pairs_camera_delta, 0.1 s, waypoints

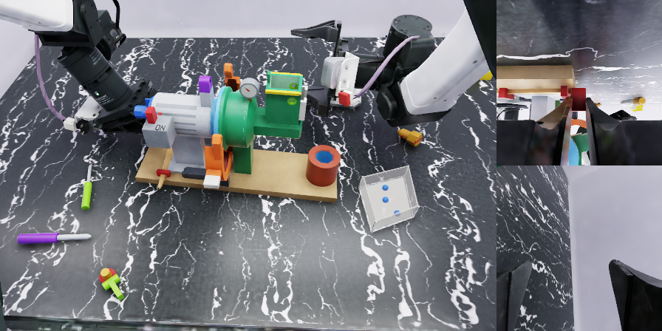R 84 -191 676, -98 -14 14, 6 -88 -47, 90. L -146 -60 664, 46 64 61, 15 -74 66, 15. Camera 483, -2 -67 -74

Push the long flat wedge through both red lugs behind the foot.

R: position x=+0 y=-1 z=+0 rotation rx=-0.6 ry=-0.2 rz=+0.1 | L: position x=+0 y=+5 z=-2 rotation rx=-1.9 ry=+0.7 rz=+0.5 grip=+13
